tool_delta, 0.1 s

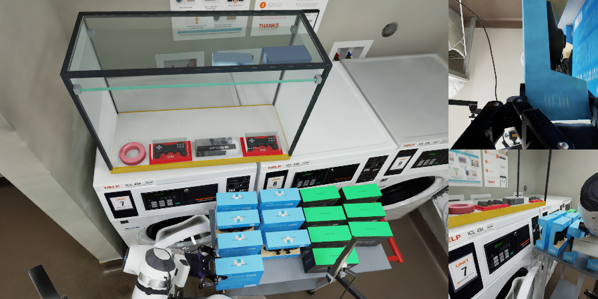R 67 1045 233, 87 49 4, -9 8 99, 56. Camera 1028, 5 81 58, 100 -7 0

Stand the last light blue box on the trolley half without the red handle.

R494515505494504506460
